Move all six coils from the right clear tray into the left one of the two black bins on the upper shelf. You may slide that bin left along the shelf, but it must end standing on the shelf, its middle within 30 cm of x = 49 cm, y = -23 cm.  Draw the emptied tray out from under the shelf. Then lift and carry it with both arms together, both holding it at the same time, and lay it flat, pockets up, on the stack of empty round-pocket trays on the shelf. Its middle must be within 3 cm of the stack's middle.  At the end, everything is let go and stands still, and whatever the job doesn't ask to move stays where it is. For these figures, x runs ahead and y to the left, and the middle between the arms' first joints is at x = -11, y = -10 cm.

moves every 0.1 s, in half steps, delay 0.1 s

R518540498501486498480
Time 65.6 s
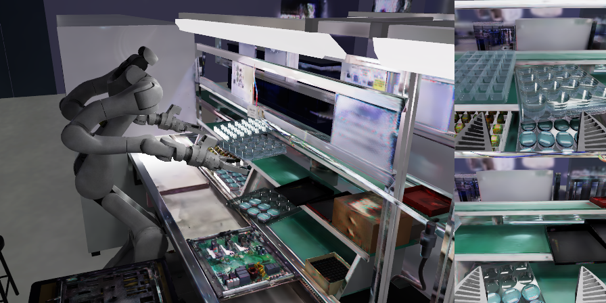C520 R516661649586536537539502408119e360612604 L466658769587534536539500408119e315607707

R537580495501474498480
R546584492502468497477
R545570497503466495487
R544562495504466493481
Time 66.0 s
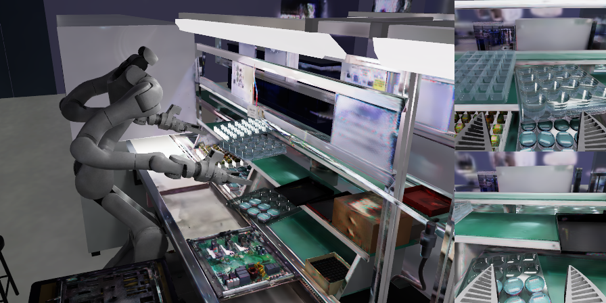C520 R521677647578536552555502416087e371625598 L466658769587534536539500408119e315607707

R541558496503464495488
R540556493502464494491
R540554493502466494500
R543556493502466494500
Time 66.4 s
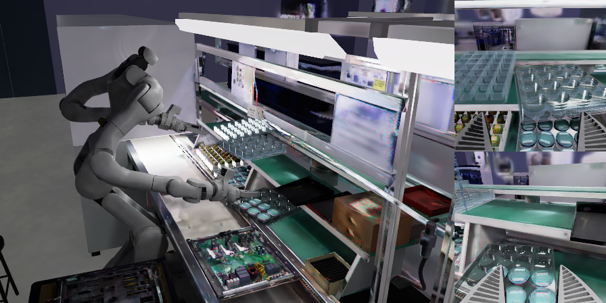C520 R526691646562534570574503433069e391638588 L466658769587534536539500408119e315607707

R545556494502466494500
R545562501504466493500
R545566504504466493500
R547558505502474494500
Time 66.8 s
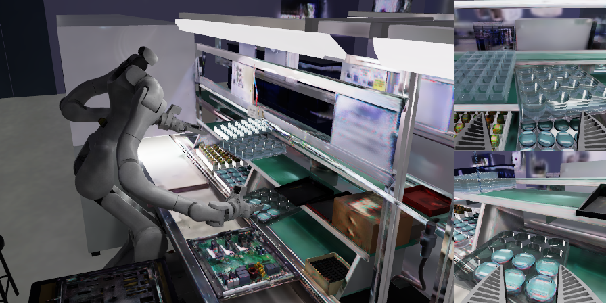C520 R531706646543531584588503453068e415648586 L466658769587534536539500408119e315607707

R546548507502480494500
R526526508501490496500e577504515
R521500504e528496497
R508494498
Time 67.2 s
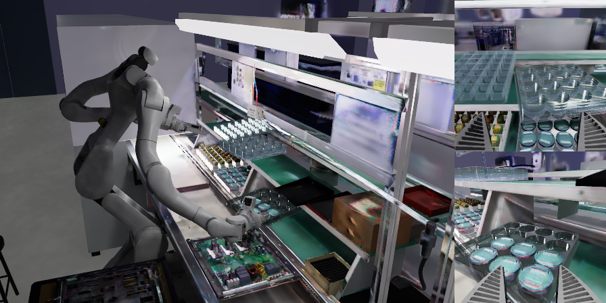C520 R537714647534530589593501464068e436652591 L466658769587534536539500408119e315607707

hold
hold
R501498503
R501498503
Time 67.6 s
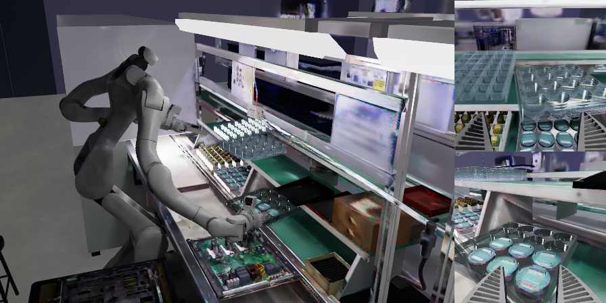C520 R537714646534530589593501464068e437651591 L466658769587534536539500408119e315607707

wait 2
R509522518
R518546534
R523552542
R519530529
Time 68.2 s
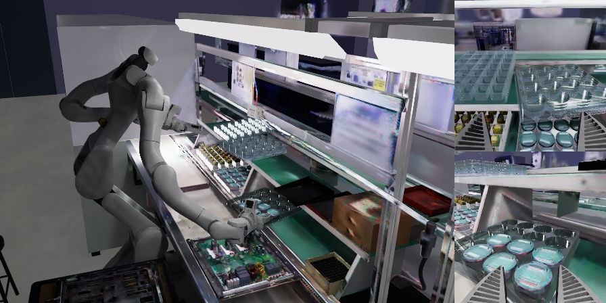C520 R539720650535529589593501464068e441653595 L466658769587534536539500408119e315607707

R511516519e531498508
R503510509500498500461e517496497
R505502496498498499461
R503500495498500499476
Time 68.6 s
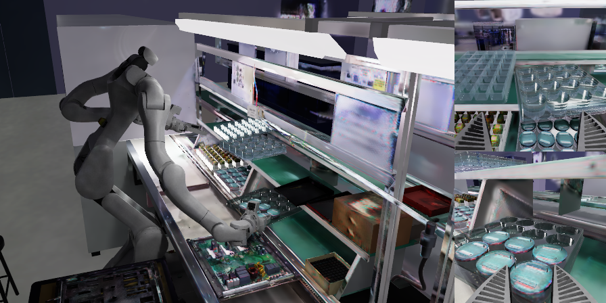C520 R541723654534529590593501464055e446653598 L466658769587534536539500408119e315607707

R502500497500500500476
R501500498500500500476
R501464498
R500430500
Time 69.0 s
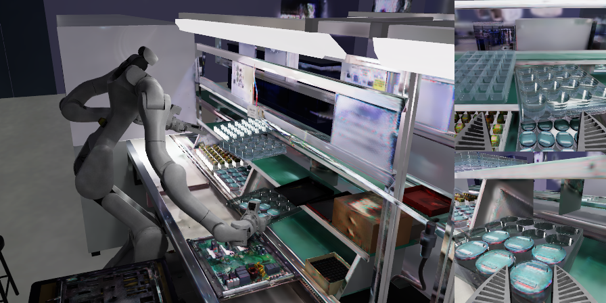C520 R541722654534529590594500465055e445652596 L466658769587534536539500408119e315607707

R491416482499506502490
R483418467499510502490
R476424453498514503490
R475430447498518503490
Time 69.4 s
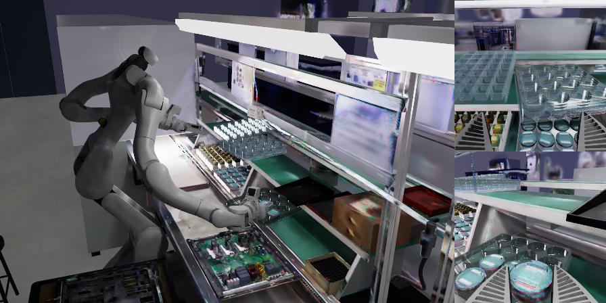C520 R542704650540528587591499459055e431648584 L466658769587534536539500408119e315607707

R476432446499518504490
R477434444499518504490
R488430446499520502490
R492428451501520503490
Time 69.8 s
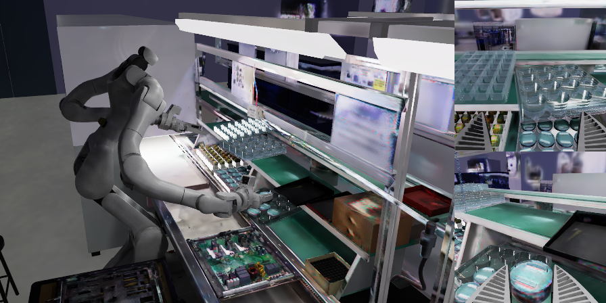C520 R541688639552529581584499446055e416639573 L466658769587534536539500408119e315607707

R506424466501518503490
R522424478499514504490
R513454492499508502490
R501488498
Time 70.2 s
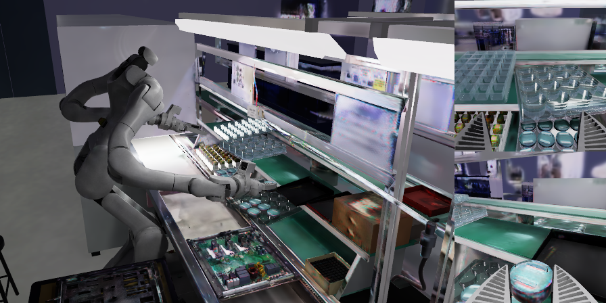C520 R544672633561529574577500437055e408633569 L466658769587534536539500408119e315607707

R496504499
R497504498
R497504498
hold
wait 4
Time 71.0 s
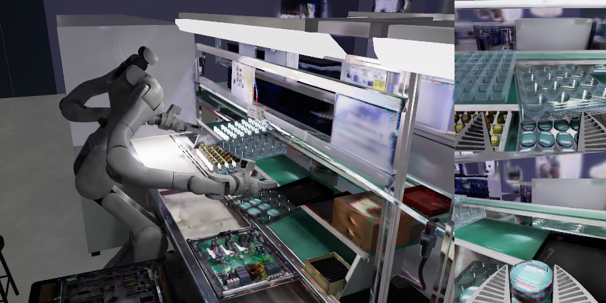C520 R544672633561529574577500436055e409633569 L466658769587534536539500408119e315607707

hold
R549502523
R599504546
R627496558
R634488558
R636486559
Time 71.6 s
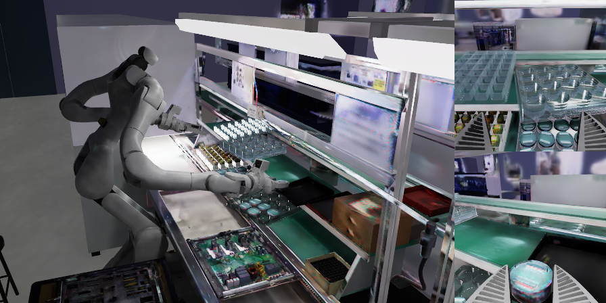C520 R561675641560531574577501436055e424638571 L466658769587534536539500408119e315607707

R635482556502502497490
R619488545
R599498535
R558502517
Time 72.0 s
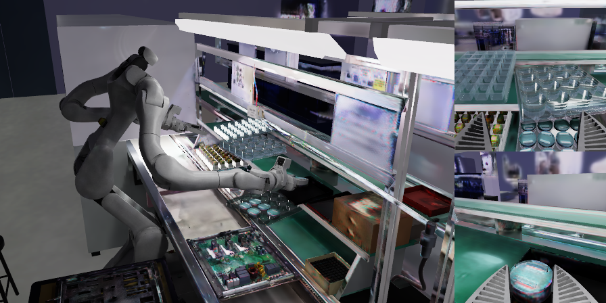C520 R582678652560530574577502436055e445642578 L466658769587534536539500408119e315607707

R527498506
R508500503499500497514
R503498502501500498510
R502498501501500498508
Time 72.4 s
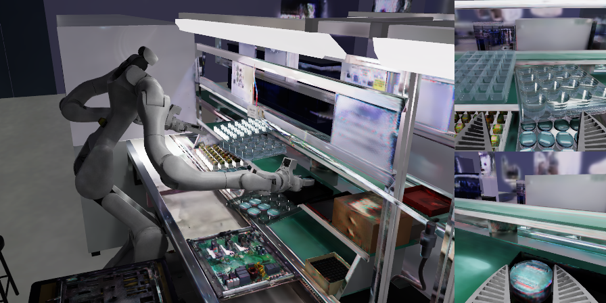C520 R588678653561530573577501436059e450644582 L466658769587534536539500408119e315607707

hold
hold
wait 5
R472482477500500500505
R444464451500500500505
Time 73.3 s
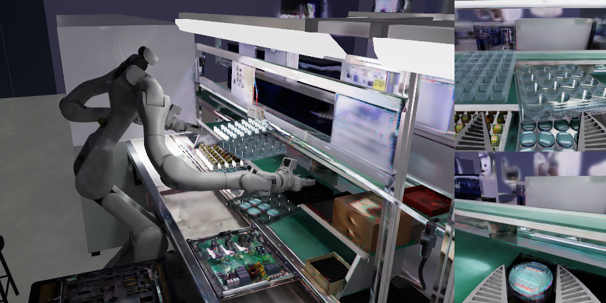C520 R587677653562529573577500436064e448643581 L466658769587534536539500408119e315607707

R403472450499496502500
R373496466498492506500
R360510479498488506500
R359516485499486504500
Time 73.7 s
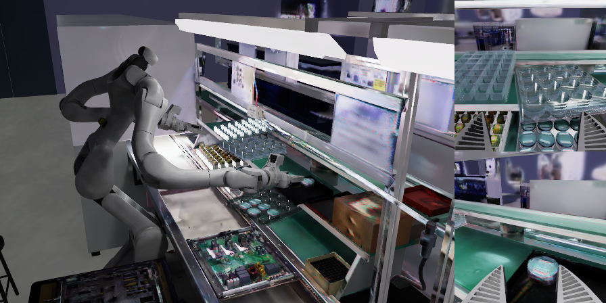C520 R570670644559529575579499438067e434639572 L466658769587534536539500408119e315607707

R362530495501484503500
R367542501501484503500
R386564513501482503500
R401580523500480500500
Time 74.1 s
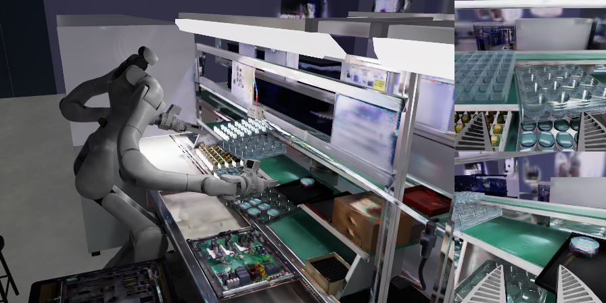C520 R543676645549529582586500448067e418635569 L466658769587534536539500408119e315607707

R427598533500482500500
R453602538500484500500
R480604542501488498500
R496606543501492498500
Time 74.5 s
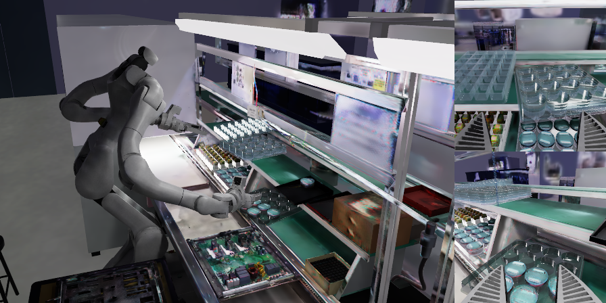C520 R527698652537530588592501460067e417640575 L466658769587534536539500408119e315607707

R510586535501494498500
R519564529
R519530515
R511504505
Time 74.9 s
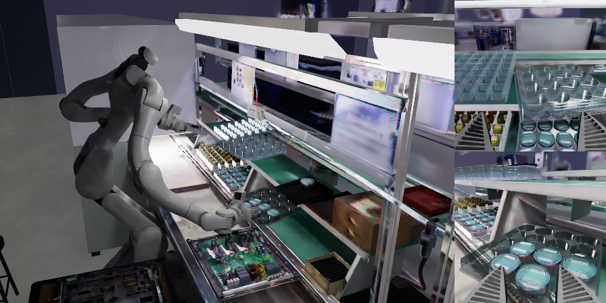C520 R527715659534530589593501464067e424648585 L466658769587534536539500408119e315607707

R506498499
hold
hold
hold
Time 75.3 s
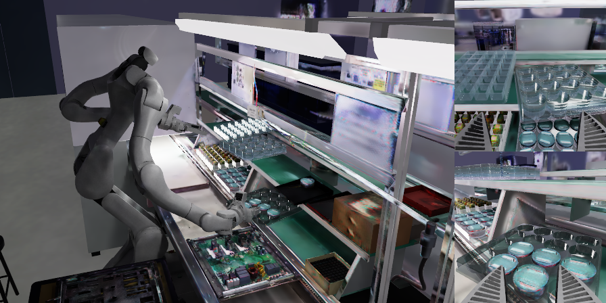C520 R528716659534530589593501464067e426650587 L466658769587534536539500408119e315607707

hold
R507520519
R513544538
R516538537
R517518521
R512512515
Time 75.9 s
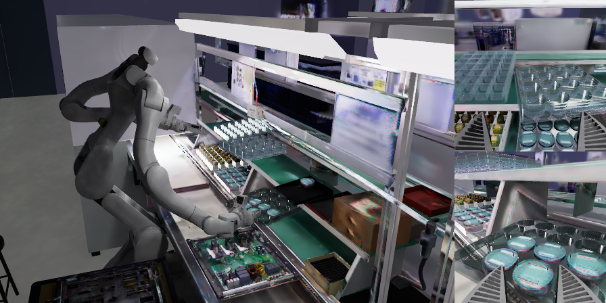C520 R529722665534530589593501464067e429652592 L466658769587534536539500408119e315607707

R504508508500500500462
R502502504501500498462
R502500501500500500478
R502500501500500500478
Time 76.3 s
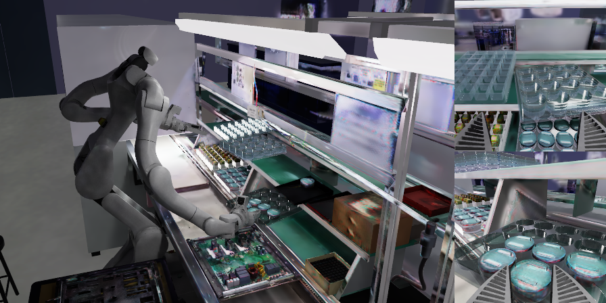C520 R530723666534529589593500464053e431653594 L466658769587534536539500408119e315607707

R500500500500500500478
R500466500
R500430500
R509410468500506500490
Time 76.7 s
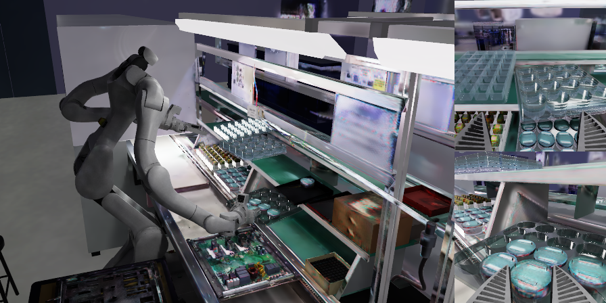C520 R530719667534529590594500465053e429652591 L466658769587534536539500408119e315607707

R512414443499510502490
R513424422501514503490
R512432417501514503490
R515442409499516502490
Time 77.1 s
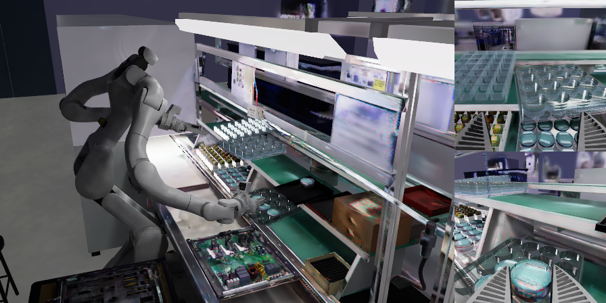C520 R535701655541529587591500458053e421645580 L466658769587534536539500408119e315607707

R519444407499516502490
R521446406501518503490
R525444408501518503490
R527442412501518503490
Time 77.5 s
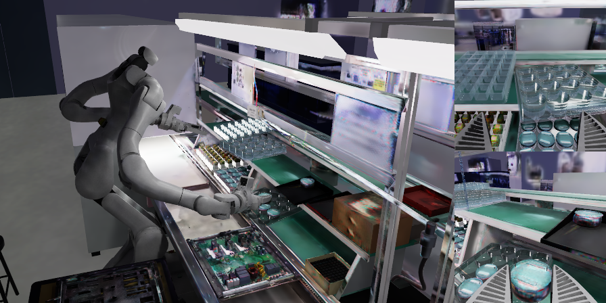C520 R540689636551529581585499447053e416638573 L466658769587534536539500408119e315607707

R532440416501518503490
R542432429501516503490
R550424442502514501490
R530452469500506500490
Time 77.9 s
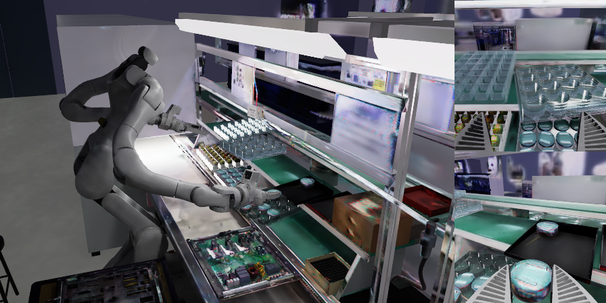C520 R548676620560529574578500437053e414633568 L466658769587534536539500408119e315607707

R507486493
hold
R500496500
R500496500
R500496500
R500496500
R501496498
hold
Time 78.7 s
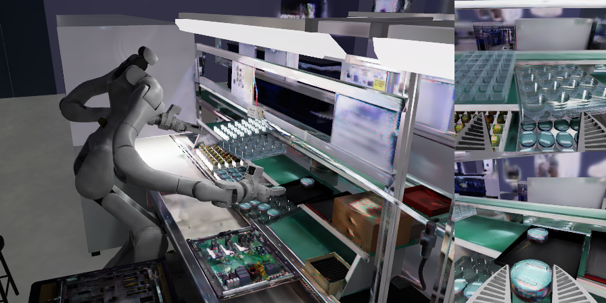C520 R551672618561530573577500436053e415632566 L466658769587534536539500408119e315607707

hold
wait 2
R537500520500502500490
R574500540500504500490
R592498554
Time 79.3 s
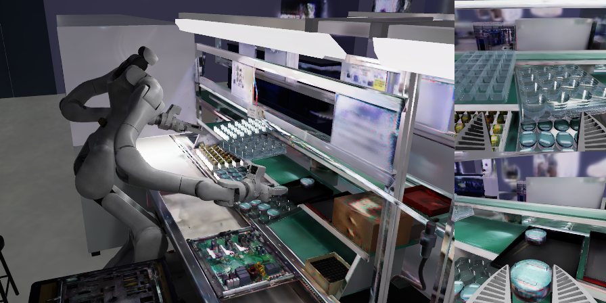C520 R555672620562530573576500435053e418633567 L466658769587534536539500408119e315607707

R597492552501504498490
R600492552
R600490552501504498490
R608494547
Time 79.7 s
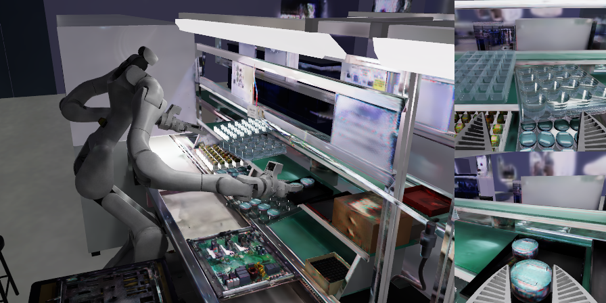C520 R573674630563530571574502433053e434637570 L466658769587534536539500408119e315607707

R610498547
R598502534
R584502525
R548506515
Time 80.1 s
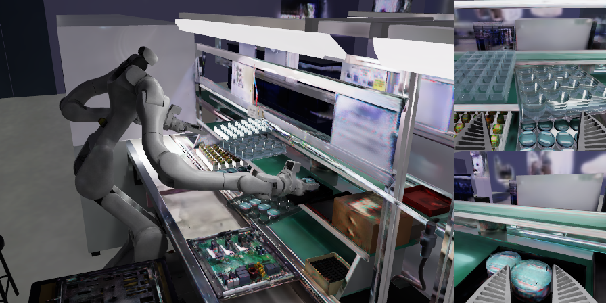C520 R591677638564530571574502432053e450640577 L466658769587534536539500408119e315607707

R522504507
R505508503498500496514
R499508504498500499512
R501502503498500499510
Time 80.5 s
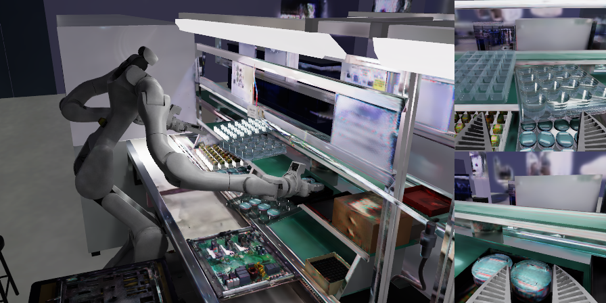C520 R595677639565529570573501432057e455641581 L466658769587534536539500408119e315607707

R499504504
R501504503
R499506502
R499506502
R499506502
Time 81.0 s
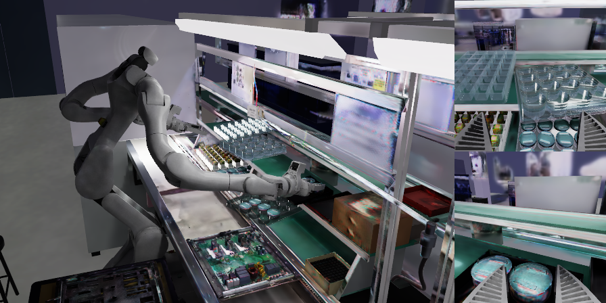C520 R595677640565529570573501432062e455641581 L466658769587534536539500408119e315607707

hold
hold
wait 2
R469482477500500500505
R439464455500500500505
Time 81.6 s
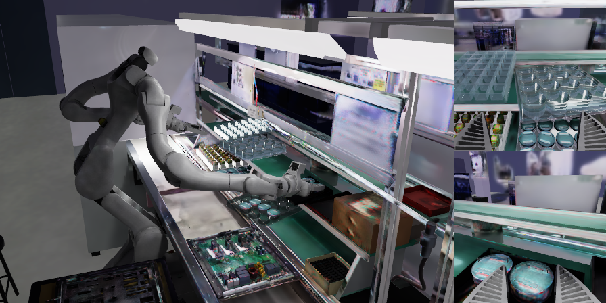C520 R595677639565529570573500432063e453641580 L466658769587534536539500408119e315607707

R399476464499496502500
R368502489499492504500
R355514505501490506500
R355516512501490503500
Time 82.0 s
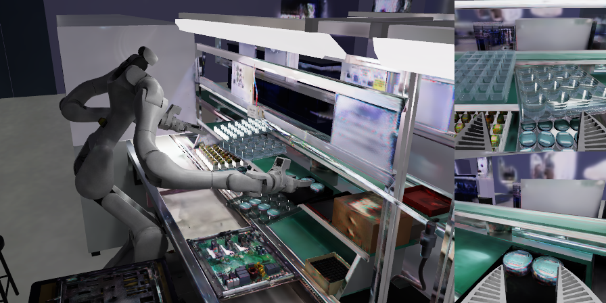C520 R576671634563529572575499434067e437637571 L466658769587534536539500408119e315607707

R362524524501488503500
R366534529501486503500
R378544539499484502500
R387552547500482500500
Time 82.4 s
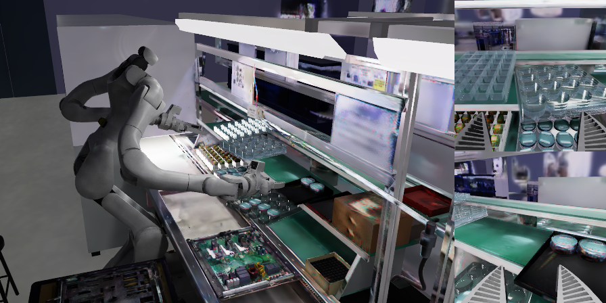C520 R550676640556529578581500441067e418634568 L466658769587534536539500408119e315607707

R400564561502480501500
R413572562502482501500
R431580565500484500500
R444580571501484498500
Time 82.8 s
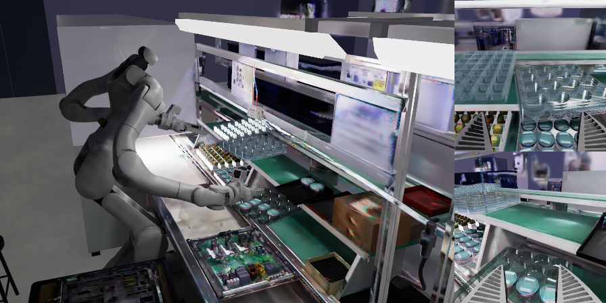C520 R529690653545530584588501453067e411636571 L466658769587534536539500408119e315607707

R458584571501486498500
R466586569501488498500
R479574558502490497500
R490562548502494497500
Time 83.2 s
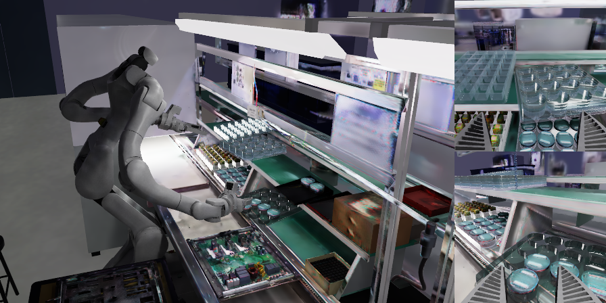C520 R518709667535530588593501462067e414643579 L466658769587534536539500408119e315607707

R501532527
R506504509
R506496499
hold
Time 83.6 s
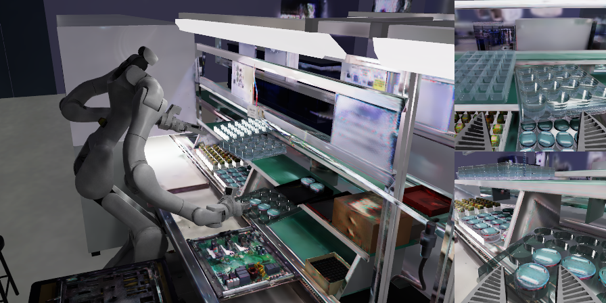C520 R517716672534529589593501464067e417648585 L466658769587534536539500408119e315607707

hold
R509520518
R518540538
R520538542
R518518527
